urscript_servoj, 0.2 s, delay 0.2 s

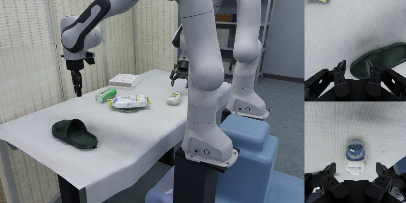R joints 5 7 -15 -149 49 128 -17, 368 -213 78, -12 60 -79, -98 -19 0, 85. L joints 33 13 -19 -121 5 133 85, 554 396 178, 0 0 -100, -88 48 0, 45. Camera -375 1088 573, 55 -75 -37, -81 -59 0
servoj([0.0793, 0.1190, -0.2634, -2.6051, 0.8520, 2.2305, -0.2973]) # right
rq_move(0) # right
servoj([0.5748, 0.2194, -0.3270, -2.1075, 0.0933, 2.3185, 1.4785]) # left
rq_move(121) # left

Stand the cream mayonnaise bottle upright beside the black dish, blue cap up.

servoj([0.0792, 0.1197, -0.2634, -2.6048, 0.8520, 2.2293, -0.2991]) # right
servoj([0.5740, 0.2270, -0.3270, -2.0982, 0.0941, 2.3144, 1.4781]) # left
